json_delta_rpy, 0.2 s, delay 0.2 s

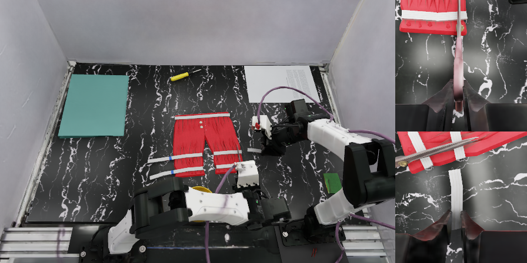R 281 -201 52, 16 64 -75, 96 -27 -2, 12. L 143 -110 60, 83 -10 -54, -1 -99 16, 9. Camera -171 92 945, 52 -7 -85, -10 -100 2

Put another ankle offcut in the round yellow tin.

{"right": {"position": {"x": -12.9, "y": 1.5, "z": 4.2}, "rotation": {"roll": -1.3, "pitch": 1.6, "yaw": -1.1}, "grip": 0.00}, "left": {"position": {"x": 1.1, "y": 5.8, "z": 11.7}, "rotation": {"roll": -0.4, "pitch": 4.1, "yaw": -0.3}, "grip": 0.00}}
